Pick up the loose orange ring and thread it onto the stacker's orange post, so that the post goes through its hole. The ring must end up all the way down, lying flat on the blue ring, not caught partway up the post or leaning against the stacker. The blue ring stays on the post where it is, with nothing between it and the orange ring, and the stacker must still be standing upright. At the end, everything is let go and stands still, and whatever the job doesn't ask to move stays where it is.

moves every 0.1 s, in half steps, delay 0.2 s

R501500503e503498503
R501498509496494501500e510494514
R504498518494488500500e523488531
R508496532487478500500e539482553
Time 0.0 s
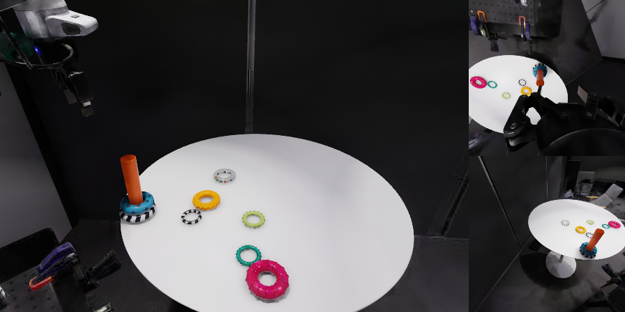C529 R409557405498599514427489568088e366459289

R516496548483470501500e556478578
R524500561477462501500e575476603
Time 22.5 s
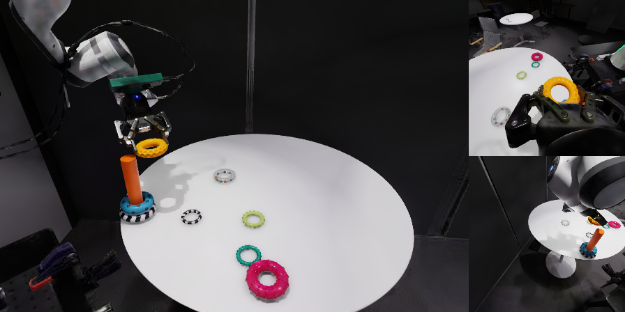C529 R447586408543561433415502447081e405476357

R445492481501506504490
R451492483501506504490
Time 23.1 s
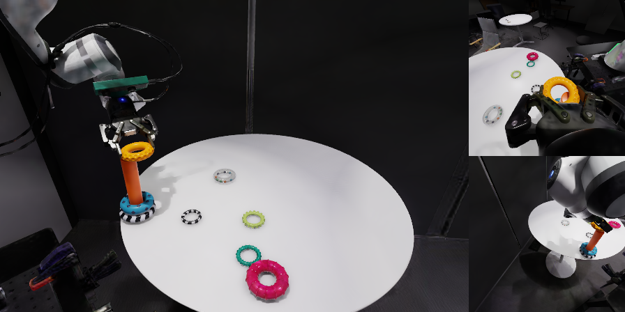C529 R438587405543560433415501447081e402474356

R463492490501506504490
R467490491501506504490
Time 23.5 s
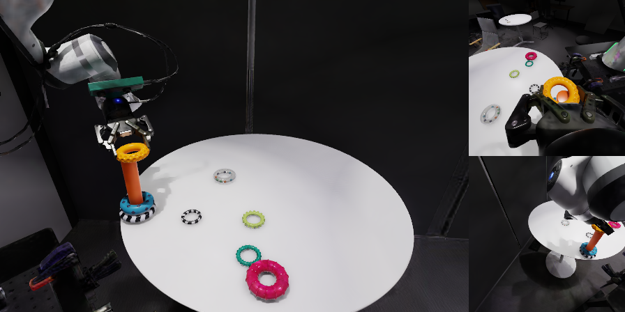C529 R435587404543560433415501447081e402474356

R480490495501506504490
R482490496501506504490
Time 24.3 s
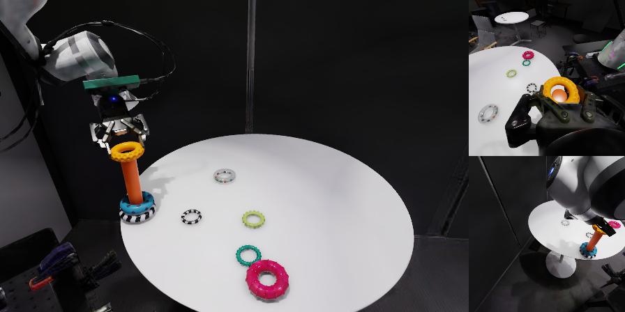C529 R432586404540562432414501449081e401473355

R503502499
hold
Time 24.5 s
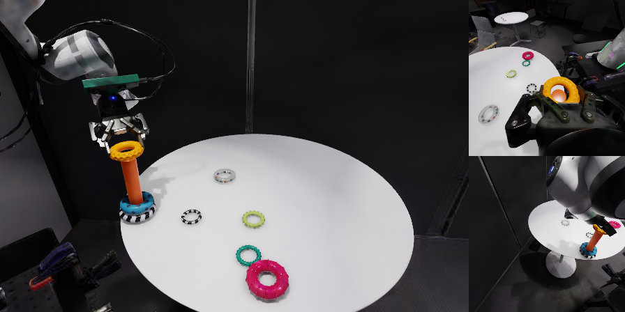C529 R432586404540562432414501450081e400473354

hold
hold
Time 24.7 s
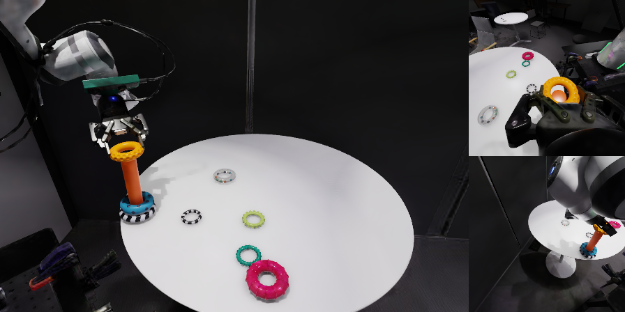C529 R432586403540561432413501450081e400473354

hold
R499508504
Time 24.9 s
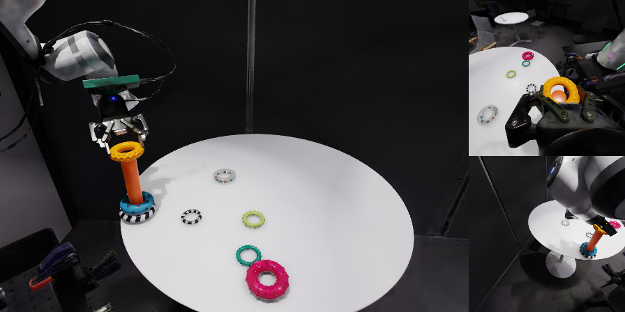C529 R432586403540561432414500449081e400473354

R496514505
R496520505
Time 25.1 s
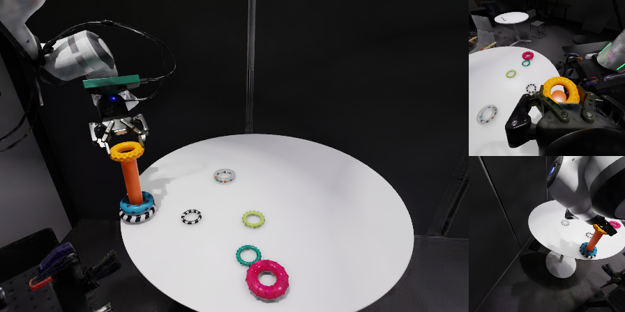C529 R432586403540561432414500449081e400473354

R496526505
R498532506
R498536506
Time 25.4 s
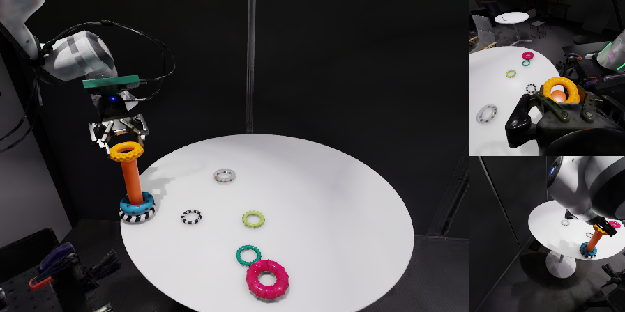C529 R432586403540561432414500449081e400473354

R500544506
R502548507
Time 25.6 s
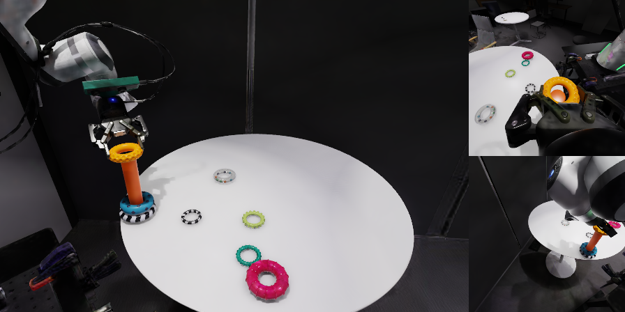C529 R432587403540561432414499449081e400473355

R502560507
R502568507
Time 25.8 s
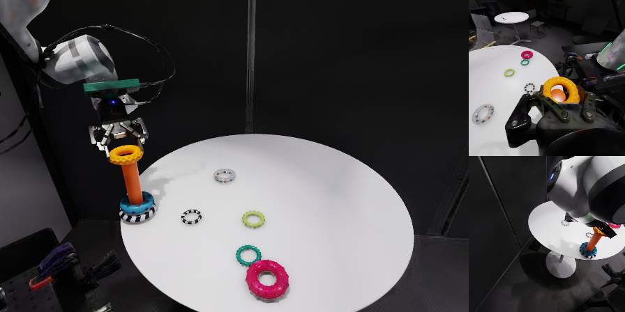C529 R431588403540561431414498449081e401474356

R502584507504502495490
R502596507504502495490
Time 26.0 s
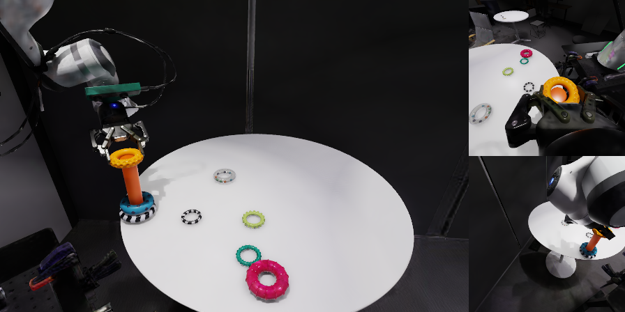C529 R431591403539561431414497449081e401475357

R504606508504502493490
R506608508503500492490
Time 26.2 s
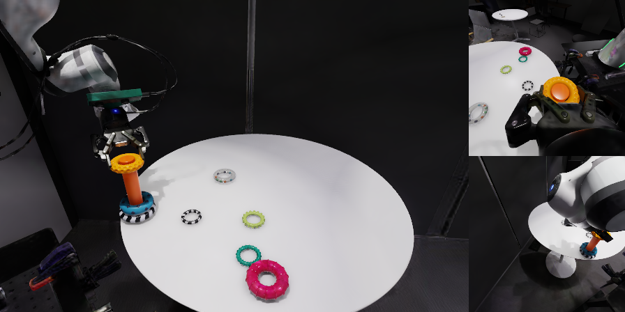C529 R431596402538562431414496449081e402476358

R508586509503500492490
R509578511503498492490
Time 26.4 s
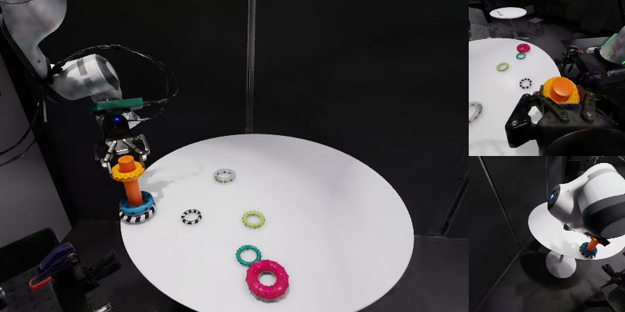C529 R430602402537562431414496450081e403479361

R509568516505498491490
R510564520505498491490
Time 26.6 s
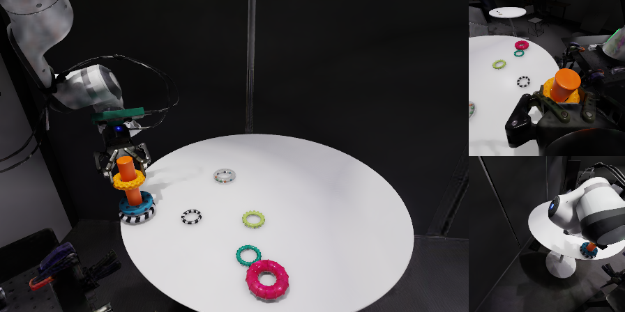C529 R430608401537561430414496450081e404482363

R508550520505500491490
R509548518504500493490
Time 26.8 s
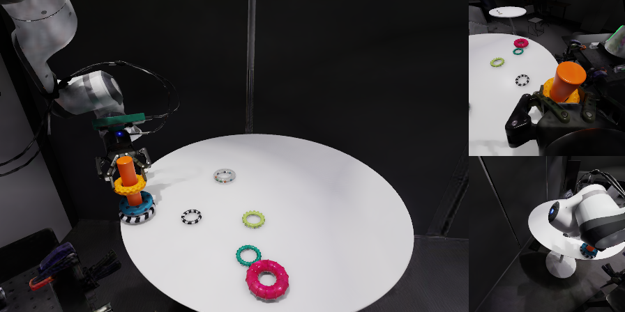C529 R430612400538561430414496450081e405484365

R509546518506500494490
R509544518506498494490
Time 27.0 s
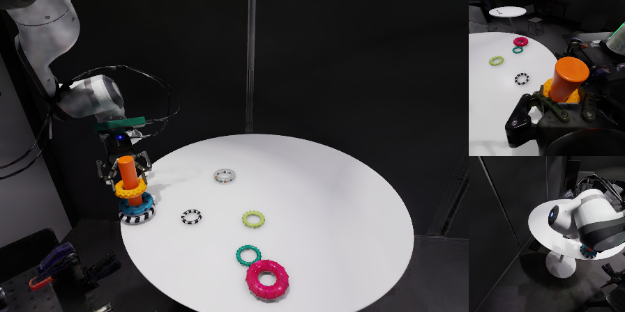C529 R430614401538561430414496450081e405485366

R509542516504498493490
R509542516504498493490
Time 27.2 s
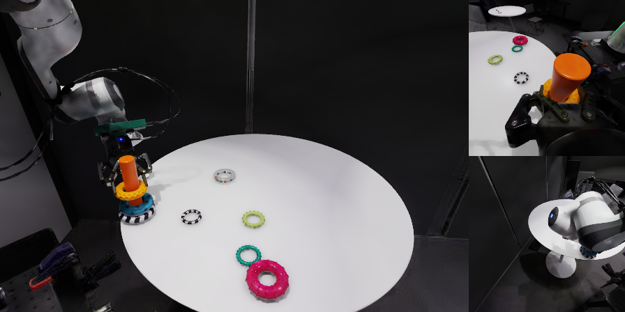C529 R430616401537561430414496450081e405486367

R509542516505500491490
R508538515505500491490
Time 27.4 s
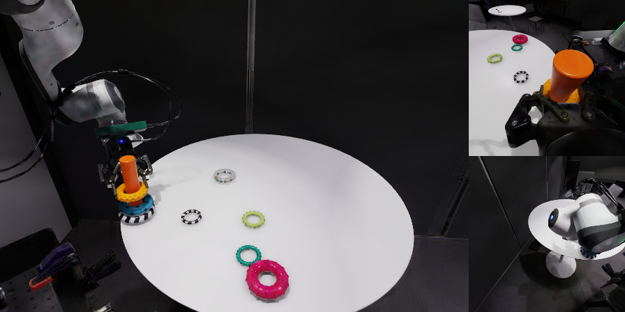C529 R430617401538561430414496450081e406487367

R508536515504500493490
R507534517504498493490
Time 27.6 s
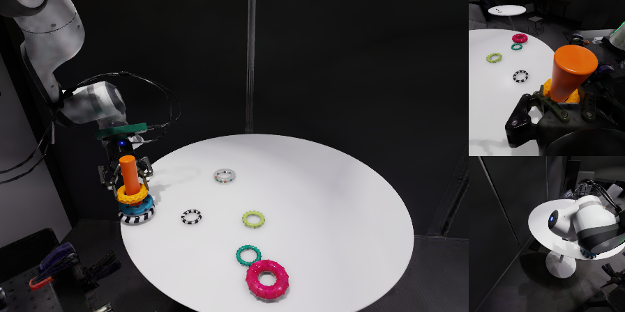C529 R430619401538561430414496450081e406488368

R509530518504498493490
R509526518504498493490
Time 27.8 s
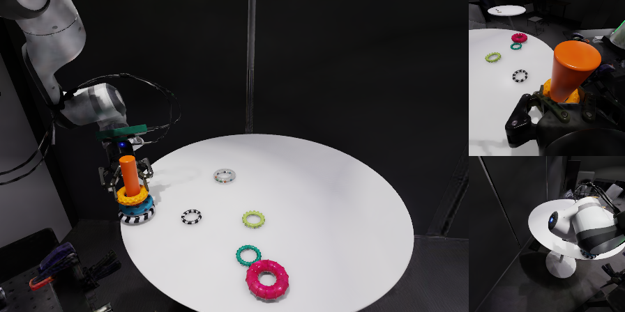C529 R430620400537561430413496450081e406488368

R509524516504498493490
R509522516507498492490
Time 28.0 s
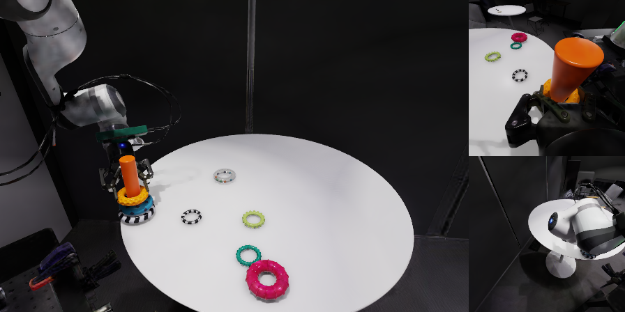C529 R430620401537561430414496450081e406489369

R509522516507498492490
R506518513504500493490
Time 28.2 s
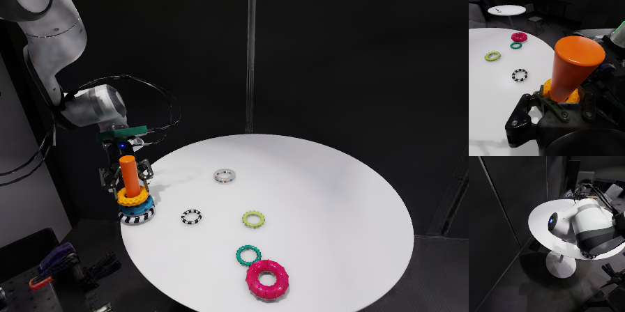C529 R430621401538561430414496450080e406489369

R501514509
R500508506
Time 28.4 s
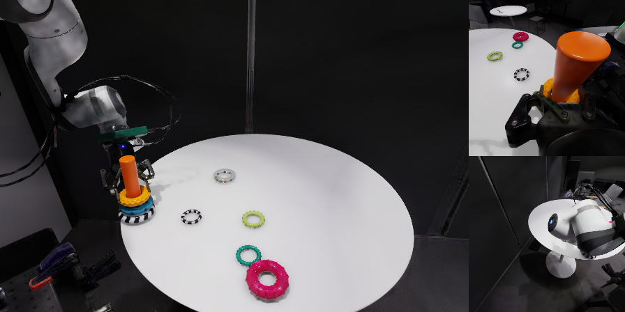C529 R431622402539561431414499449080e406490369

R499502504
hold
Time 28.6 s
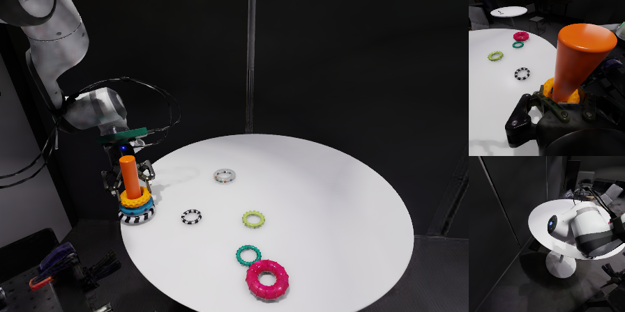C529 R431623402540561432414500449080e406491370

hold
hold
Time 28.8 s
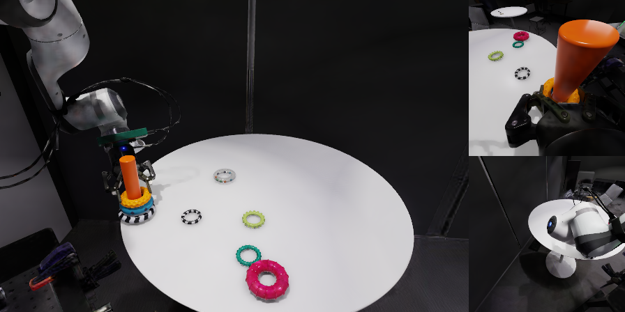C529 R431623403540561432414500450080e406491370

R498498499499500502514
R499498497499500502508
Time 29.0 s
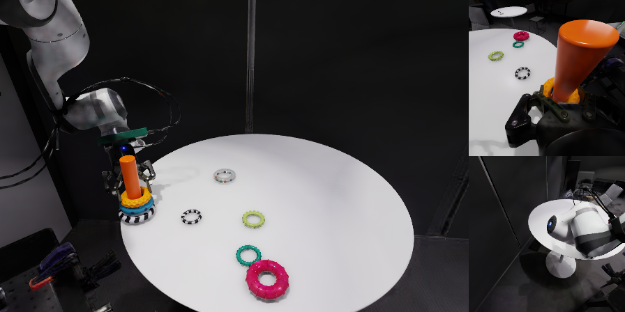C529 R431623403540561432414500450080e406491370

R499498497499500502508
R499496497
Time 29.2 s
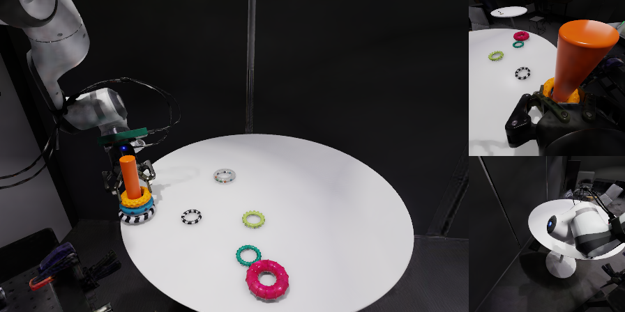C529 R431623403540561432414500450084e406491370

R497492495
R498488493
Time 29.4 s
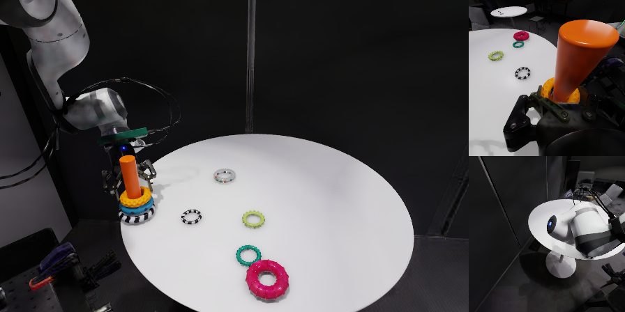C529 R431623403540561432414500449088e406491370

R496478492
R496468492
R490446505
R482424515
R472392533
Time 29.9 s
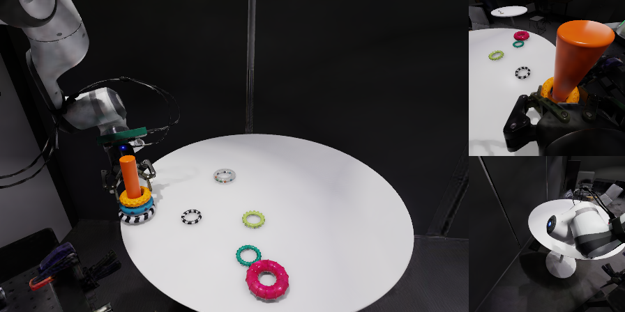C529 R431623403540561432414501449088e406491370

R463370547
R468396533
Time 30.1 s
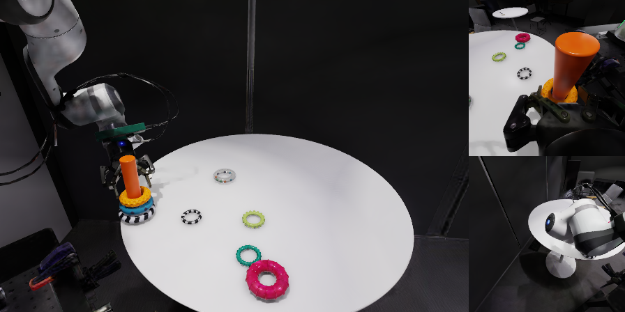C529 R430619405541561433414502449088e405489369

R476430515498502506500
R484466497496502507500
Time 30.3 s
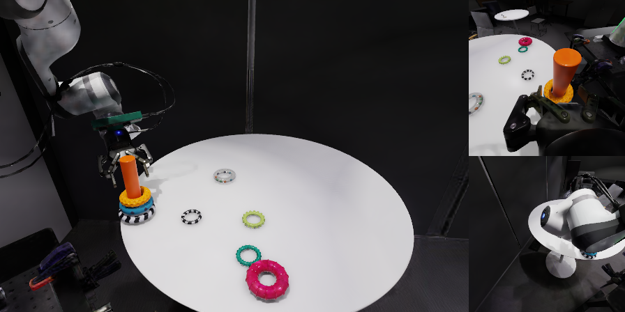C529 R428611409542561433414503449088e404487368

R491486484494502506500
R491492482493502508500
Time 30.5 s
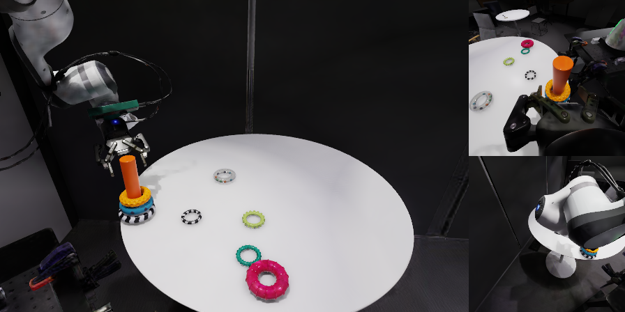C529 R427606412542562434414504449088e403485367

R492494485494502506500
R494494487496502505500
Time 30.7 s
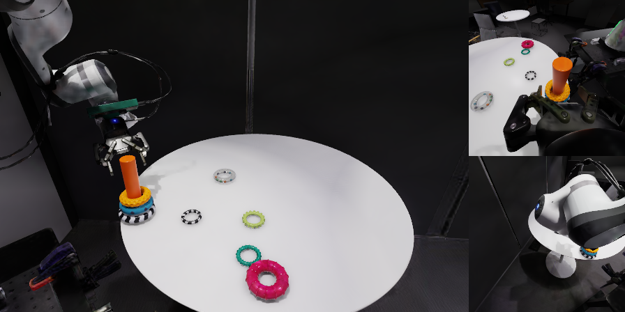C529 R427605412542562433414503449088e402485367

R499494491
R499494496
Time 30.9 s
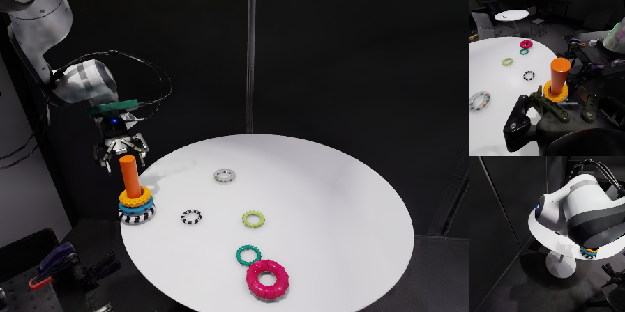C529 R426605411541561432414501449088e402485367

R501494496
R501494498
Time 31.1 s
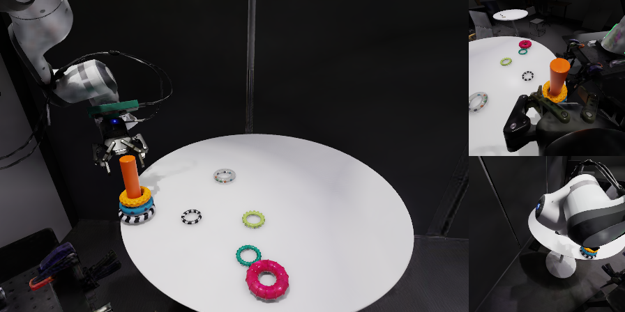C529 R426605411540561432414500450088e403485367

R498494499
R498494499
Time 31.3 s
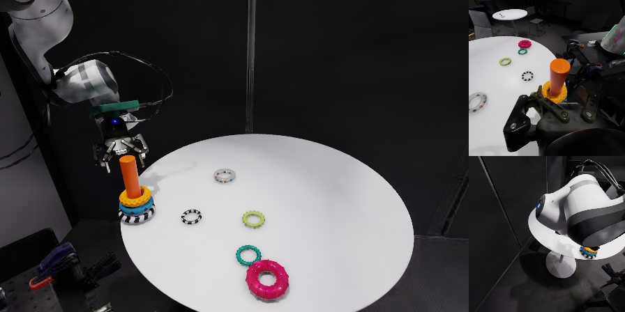C529 R426605410540561431414500450088e403485367

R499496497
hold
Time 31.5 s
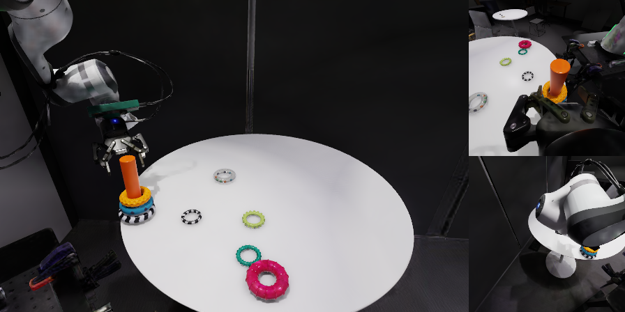C529 R426605410540561432414500450088e402485367

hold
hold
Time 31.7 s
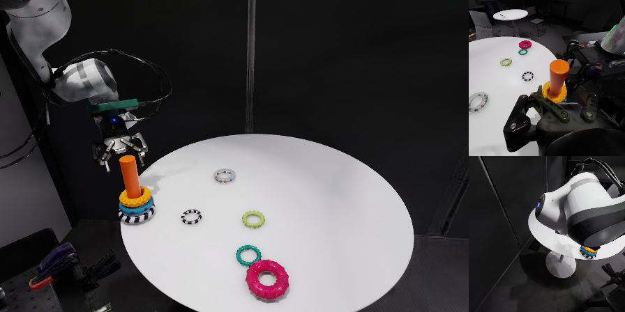C529 R425604410540561432414500449088e402484366

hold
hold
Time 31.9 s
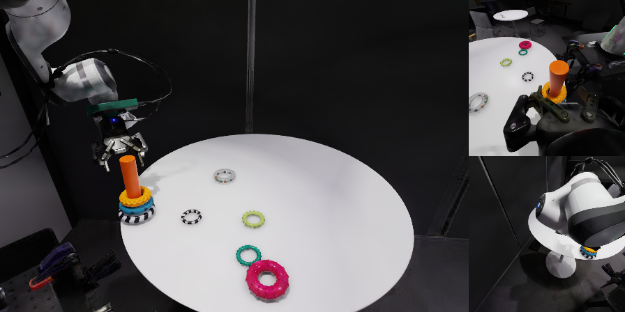C529 R426604410540561432414500449088e402484366

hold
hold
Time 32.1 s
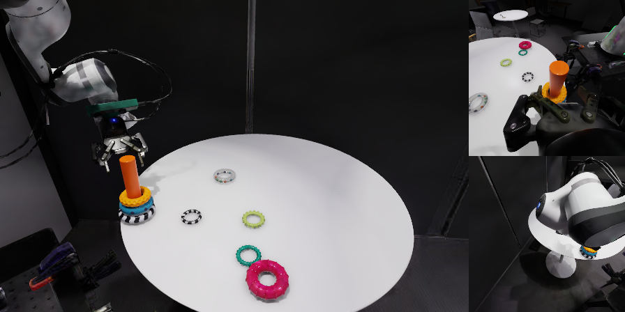C529 R426604410540561432414500449088e402484366

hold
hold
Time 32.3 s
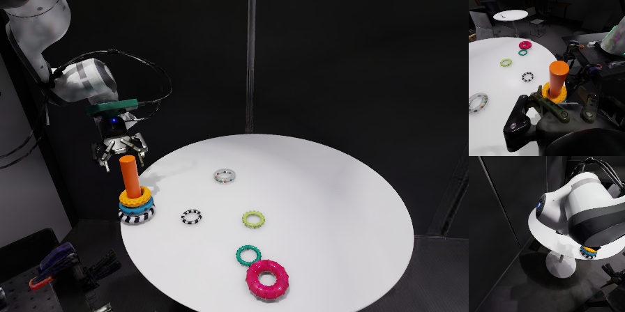C529 R426604410540561432414500449088e402484366

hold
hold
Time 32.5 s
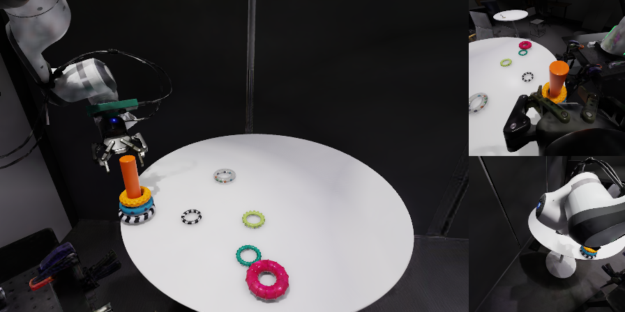C529 R426604410540561432414500449088e402484366

hold
hold
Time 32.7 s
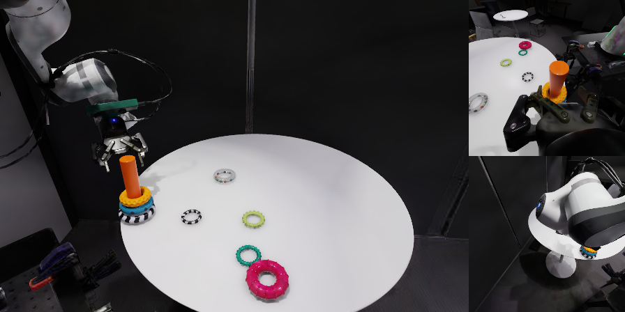C529 R426604410540561432414500449088e402484366

hold
hold
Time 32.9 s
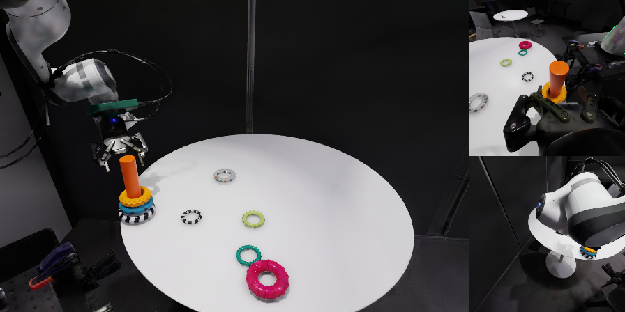C529 R426604410540561432414500449088e402484366

hold
hold
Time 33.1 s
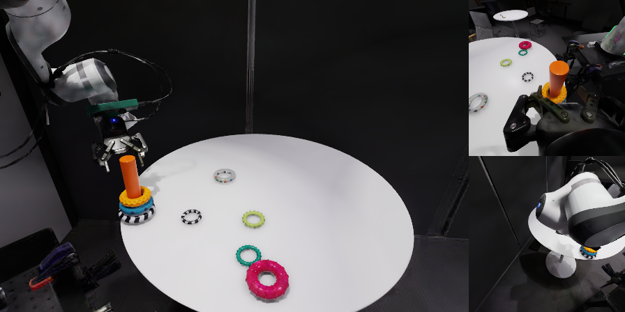C529 R426604410540561432414500449088e402484366

done
